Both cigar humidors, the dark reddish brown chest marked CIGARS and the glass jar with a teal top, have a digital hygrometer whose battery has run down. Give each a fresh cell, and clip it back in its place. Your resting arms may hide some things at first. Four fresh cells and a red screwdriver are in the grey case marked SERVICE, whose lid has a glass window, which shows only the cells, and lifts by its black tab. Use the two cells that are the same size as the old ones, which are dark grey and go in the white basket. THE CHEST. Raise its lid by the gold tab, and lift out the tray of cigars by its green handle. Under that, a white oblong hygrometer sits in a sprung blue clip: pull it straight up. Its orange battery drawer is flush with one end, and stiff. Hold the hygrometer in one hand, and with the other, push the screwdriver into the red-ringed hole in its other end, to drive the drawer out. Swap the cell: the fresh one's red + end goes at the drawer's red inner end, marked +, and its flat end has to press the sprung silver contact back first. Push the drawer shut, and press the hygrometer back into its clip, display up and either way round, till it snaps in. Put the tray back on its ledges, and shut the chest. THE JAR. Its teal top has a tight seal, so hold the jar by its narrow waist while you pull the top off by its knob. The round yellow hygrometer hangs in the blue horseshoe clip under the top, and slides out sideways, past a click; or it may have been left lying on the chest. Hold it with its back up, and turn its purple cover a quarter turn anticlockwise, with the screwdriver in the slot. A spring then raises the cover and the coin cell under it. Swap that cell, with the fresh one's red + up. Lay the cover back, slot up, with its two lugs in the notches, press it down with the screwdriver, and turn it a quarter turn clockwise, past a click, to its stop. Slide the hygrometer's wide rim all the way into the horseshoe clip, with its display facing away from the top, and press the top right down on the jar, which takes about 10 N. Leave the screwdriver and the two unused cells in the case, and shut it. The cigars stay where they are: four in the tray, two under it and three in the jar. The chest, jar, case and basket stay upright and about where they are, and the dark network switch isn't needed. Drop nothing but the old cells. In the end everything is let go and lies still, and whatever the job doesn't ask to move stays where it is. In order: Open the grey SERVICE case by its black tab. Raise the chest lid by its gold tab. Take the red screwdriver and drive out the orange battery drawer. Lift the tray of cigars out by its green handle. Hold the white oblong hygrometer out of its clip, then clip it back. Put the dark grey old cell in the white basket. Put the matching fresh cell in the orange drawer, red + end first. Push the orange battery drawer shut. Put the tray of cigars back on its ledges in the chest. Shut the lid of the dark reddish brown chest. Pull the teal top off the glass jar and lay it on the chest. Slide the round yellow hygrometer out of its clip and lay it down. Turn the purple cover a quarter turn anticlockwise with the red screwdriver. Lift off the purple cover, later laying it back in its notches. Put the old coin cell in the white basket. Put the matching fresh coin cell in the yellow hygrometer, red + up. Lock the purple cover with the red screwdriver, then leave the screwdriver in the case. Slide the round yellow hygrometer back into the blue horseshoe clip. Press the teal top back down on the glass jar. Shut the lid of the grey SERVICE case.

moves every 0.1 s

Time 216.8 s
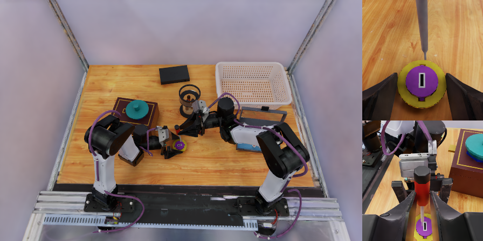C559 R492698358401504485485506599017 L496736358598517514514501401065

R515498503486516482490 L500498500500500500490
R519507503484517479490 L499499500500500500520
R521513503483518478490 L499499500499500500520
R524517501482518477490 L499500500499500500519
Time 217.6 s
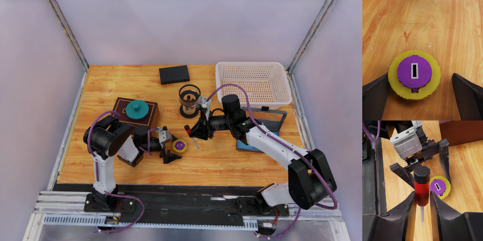C559 R504700356408537510522530593017 L495739355597522512514494401084

R532517497484517479490 L494462506506499498500
R533519496484517479490 L496467506503497503500
R534520495484517479490 L497476505500495507500
R534520494484518479490 L500485506496492513500
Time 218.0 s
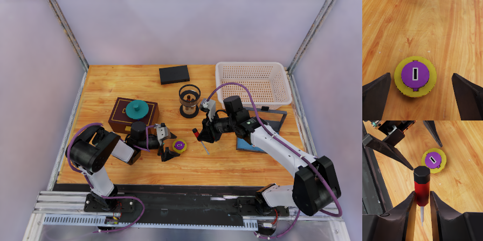C559 R513705354419555518542535584017 L493732355595526515517494402084

R534520494484518480490 L503488509495490516500
R534520493484518480490 L506488514494489519465
R533520493485518480490 L504486519494487520465
R533520493485518480490 L501486521494486520475
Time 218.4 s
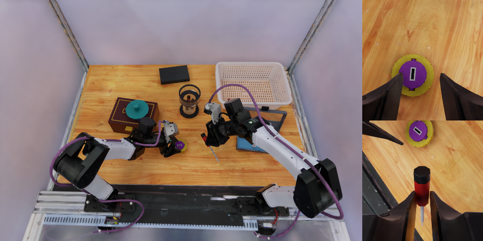C559 R522711352434572521561536571017 L494731355587546519526489404050

R532520493485518481490 L499485520493486521500
R531521493485518481490 L499484520493486520500
R531522494485519480490 L499481520493486520500
R530524494484519480490 L500482519493485519500
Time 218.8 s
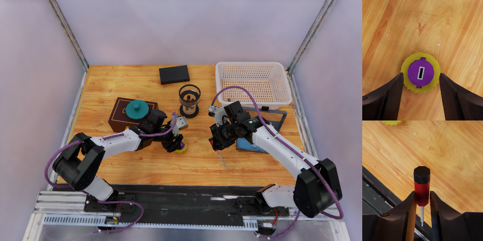C559 R530717349450584521577532556017 L495729359573565522538488408050

R529526494483519479490 L499487517491485520500
R528528493483519479490 L498491514490485520500
R527527493483519479490 L498491513491485520500
R525526493484518479490 L498491511492484520500
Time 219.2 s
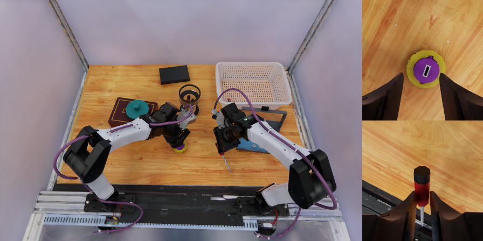C559 R536724348467593516588524540017 L494729361556580521549488414050

R523525494484518479490 L499492509492484519500
R520524494484518480490 L500495505492484519500
R518524494484518480490 L500498502492484519500
R515522493486515482490 L502501497493485518500
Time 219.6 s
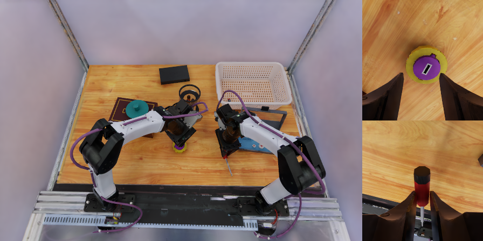C559 R542732347486599506597512521017 L494732360532594515562492422050

R513519494489512485490 L503502495494486516500
R511515494491509488490 L503501496497487513500
R508512495494506491490 L503495502500490507500
R506512494494504493490 L504490507502492502500
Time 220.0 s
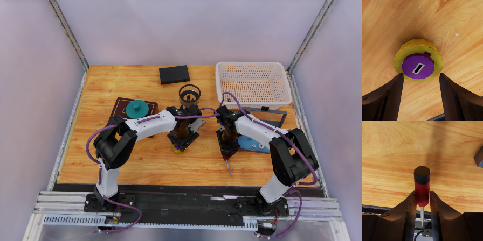C559 R544737346494600502599506512017 L493736355514599509569497427050

R505512495495502494490 L506486511504494498500
R505512493495501494490 L510485513505495496500
R505513494495501494490 L511485514505496495500
R505515494495500495490 L511485514506497495500
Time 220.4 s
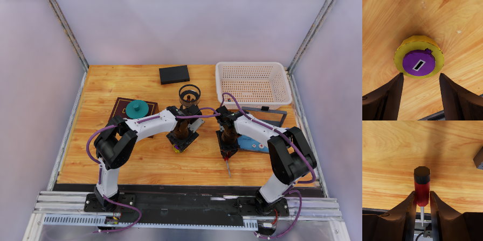C559 R544738346495600502599505510017 L493736355513599509570497429050

R504517494495500495490 L511487513505498495500
R505515493495500495490 L507491509504498497500
R505513492495500495490 L505494506503499497500
R505510492495500495490 L503496504502499498500
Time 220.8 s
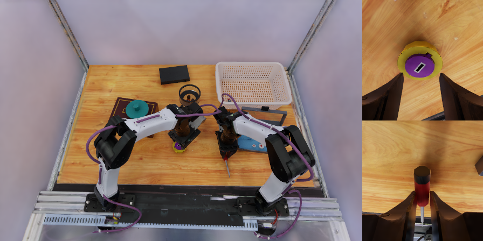C559 R544740347495600502599505510017 L495733358515598512572498430050

R506509491495499495490 L502497503
R506509490494499495490 L501497502
R506509490494499495490 L501497501
R506508491495499495490 L501497501
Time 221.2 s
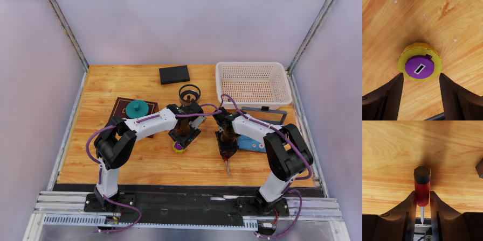C559 R544741347497600500599503510018 L496733358516598513572498430050

R504504492496500496490 L500497501
R503501495 L500498501
R503501495 L500498501
R503501495 L500498501
